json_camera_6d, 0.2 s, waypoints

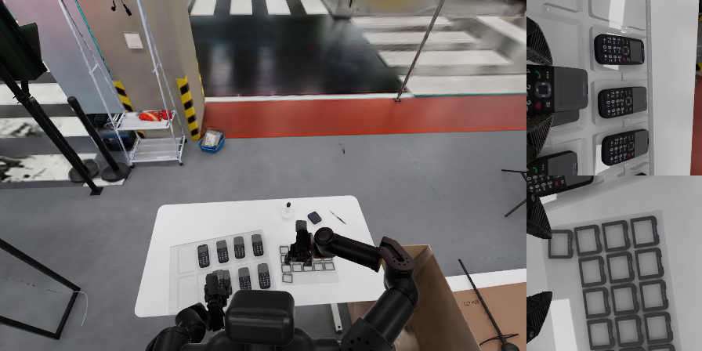R 156 419 1187, 1 63 78, 100 7 -7, 59. L -207 491 1184, -13 -8 99, 98 -14 11, 54. Camera 1279, 1 -65 -76
{"right": {"position": [0.156, 0.419, 1.187], "rotation": [0.094, -0.773, 0.628, 0.996, 0.067, -0.067], "gripper": 0.059}, "left": {"position": [-0.207, 0.491, 1.184], "rotation": [-0.125, -0.987, -0.098, 0.984, -0.135, 0.114], "gripper": 0.054}}

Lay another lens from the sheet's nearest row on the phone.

{"right": {"position": [0.157, 0.419, 1.187], "rotation": [0.093, -0.773, 0.628, 0.996, 0.066, -0.066], "gripper": 0.061}, "left": {"position": [-0.253, 0.496, 1.183], "rotation": [-0.160, -0.982, -0.096, 0.975, -0.172, 0.139], "gripper": 0.030}}
